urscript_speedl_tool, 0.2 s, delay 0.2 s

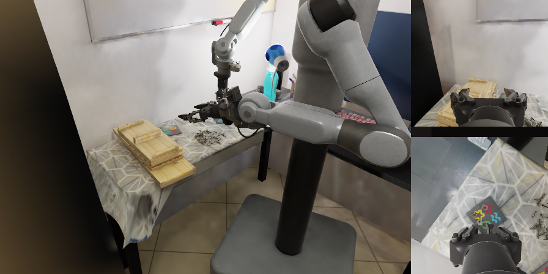R 78 640 1344, -3 100 1, -33 0 -95, 23. L -64 471 977, -76 29 58, 60 -3 80, 89. Camera 682, 0 51 86, 100 0 0

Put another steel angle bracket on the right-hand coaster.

speedl(in_tool([-0.119, 0.300, 0.010, -0.13, -0.24, -1.22]), a=5) # right
rq_move(228) # right
speedl(in_tool([0.000, 0.000, 0.000, 0.00, 0.00, 0.00]), a=5) # left
rq_move(0) # left
